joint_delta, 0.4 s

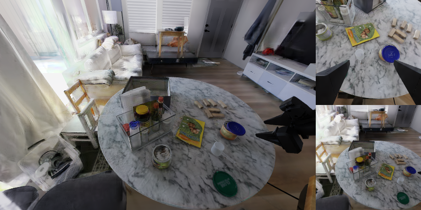R joints -15 86 78 -41 -9 -14, 403 -77 210, 66 -1 -75, 3 -100 4, 86. Camera 430 393 517, 60 -51 -62, -63 -78 3

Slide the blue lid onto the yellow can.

R333721541554395302500
